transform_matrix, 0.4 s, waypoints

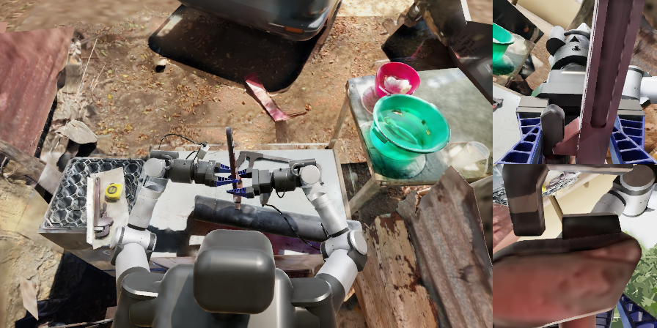R 388 22 311, -11 98 -17, -89 -2 46, 79. L 413 0 336, -1 -100 1, -85 1 53, 56. Camera 23 -49 1208, 45 1 -89, 3 -100 0
right matrix: -0.449 -0.887 -0.105 0.388 -0.198 -0.016 0.980 0.022 -0.871 0.461 -0.169 0.311; gripper: 0.079
left matrix: 0.529 -0.848 -0.014 0.413 -0.002 0.015 -1.000 0.000 0.848 0.529 0.006 0.336; gripper: 0.056

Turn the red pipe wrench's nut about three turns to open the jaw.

right matrix: -0.448 -0.888 -0.106 0.390 -0.195 -0.019 0.981 -0.008 -0.873 0.460 -0.164 0.316; gripper: 0.078
left matrix: 0.529 -0.848 -0.002 0.416 0.001 0.003 -1.000 0.002 0.848 0.529 0.002 0.334; gripper: 0.040
